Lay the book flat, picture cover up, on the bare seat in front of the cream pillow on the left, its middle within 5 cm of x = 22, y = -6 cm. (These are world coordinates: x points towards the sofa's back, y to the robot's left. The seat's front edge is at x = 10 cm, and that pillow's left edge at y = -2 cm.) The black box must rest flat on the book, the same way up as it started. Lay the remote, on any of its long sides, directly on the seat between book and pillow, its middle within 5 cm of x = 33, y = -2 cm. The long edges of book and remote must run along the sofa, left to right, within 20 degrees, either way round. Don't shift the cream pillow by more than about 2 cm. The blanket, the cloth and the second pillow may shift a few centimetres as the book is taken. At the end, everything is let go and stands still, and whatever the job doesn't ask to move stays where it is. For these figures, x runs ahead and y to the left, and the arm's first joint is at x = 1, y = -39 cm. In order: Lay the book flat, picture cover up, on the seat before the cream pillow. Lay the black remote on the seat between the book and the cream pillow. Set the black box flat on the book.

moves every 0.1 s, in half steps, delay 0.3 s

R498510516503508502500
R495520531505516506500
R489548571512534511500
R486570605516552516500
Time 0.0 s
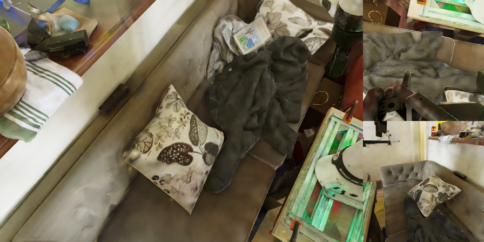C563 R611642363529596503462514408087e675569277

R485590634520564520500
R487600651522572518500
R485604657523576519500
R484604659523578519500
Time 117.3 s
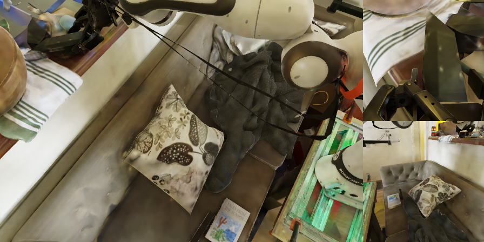C563 R416639383421554470465500594070e573612346

R502496501
R502496501
R502496501
R502496501502500501460
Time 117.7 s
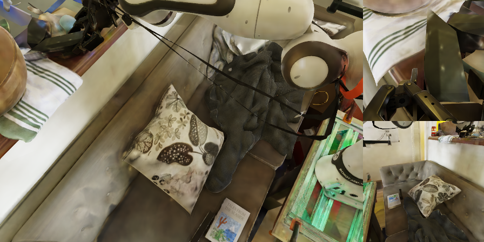C563 R416640382421554470465501593070e574611346

R502496501502500501460
R502498501502500501460
R500498503502500501460
R500500503500500503460
R499500502500500503460
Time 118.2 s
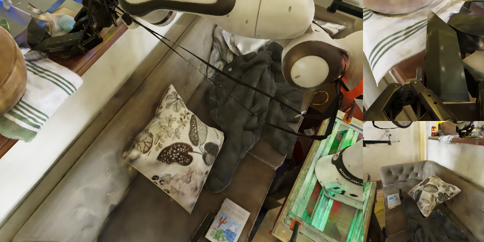C563 R417639382421554470464501593052e574611346

R499500502500500503460
hold
hold
hold
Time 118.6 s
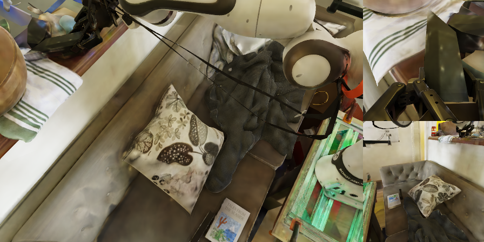C563 R417639382421554470465500594052e574610347

hold
hold
hold
hold
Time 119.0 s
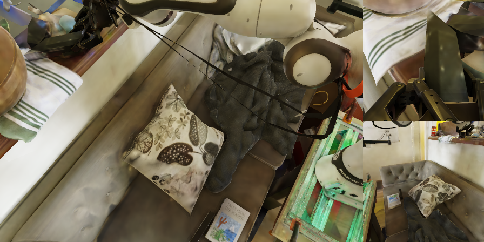C563 R417639383421554470465500594052e574610347

hold
R500492500
R501486498
R511470498
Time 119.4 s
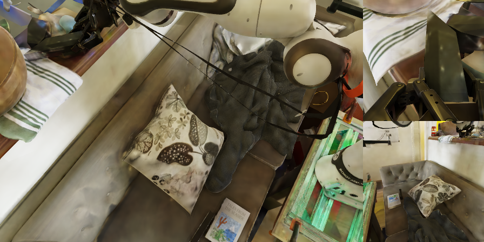C563 R417639383421553470465500594052e575609347

R520452500
R557440499
R593434498
R637448491
R670466482502496494490
R679516454501488491490
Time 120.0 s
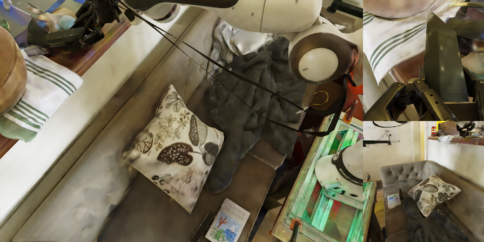C563 R420633384419551470465499594052e580602348

R676572420502482487490
R660620391502478487490
R645630385504476488490
R632620388505474494490
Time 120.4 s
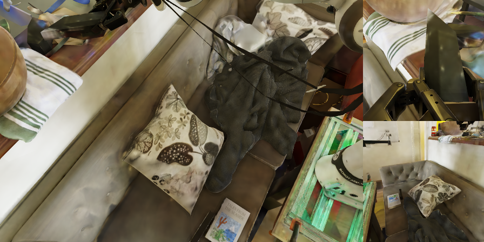C563 R441628384419549467461499592052e597584350

R624608392505474496490
R619596396504474498490
R615590398503474500490
R614584397502472501490
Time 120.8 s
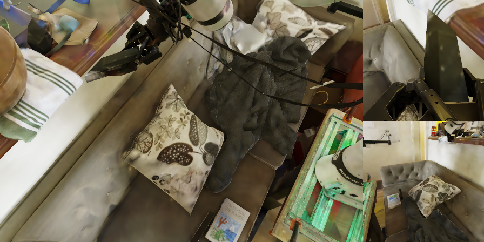C563 R461651368427552457449501586052e608574347

R611582397500470500490
R608580398499470502490
R603578399499470502490
R600576399498468503490
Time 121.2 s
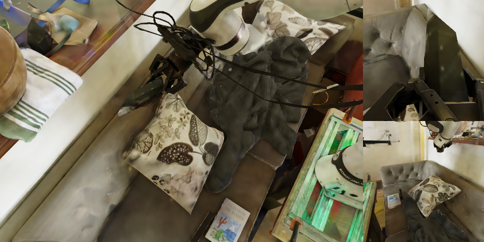C563 R479670353434554448439500579052e613571346

R597576400496468505490
R591578401496470505490
R583582402495472506490
R570590403497474508490
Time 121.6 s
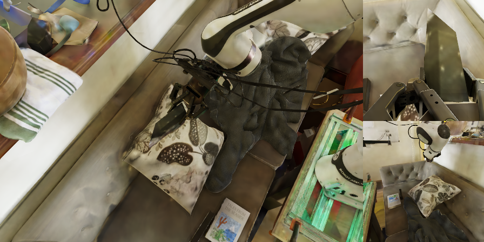C563 R498688337443556440428501569052e614571346

R559600404497478508490
R550612403499480509490
R544620401499482509490
R541624399497482508490
